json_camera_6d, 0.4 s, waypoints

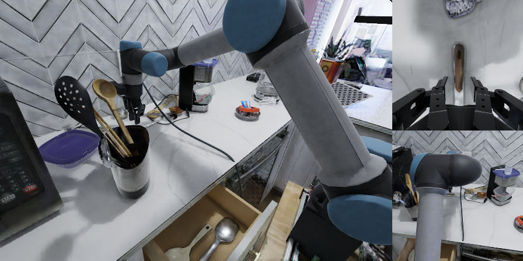R -264 -52 812, -11 87 48, -74 -40 54, 34. Camera 464, 6 -85 -53
{"arm": {"position": [-0.264, -0.052, 0.812], "rotation": [-0.665, 0.299, -0.685, -0.739, -0.397, 0.544], "gripper": 0.034}}

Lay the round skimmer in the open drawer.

{"arm": {"position": [-0.269, -0.015, 0.833], "rotation": [-0.666, 0.298, -0.683, -0.738, -0.396, 0.547], "gripper": 0.034}}
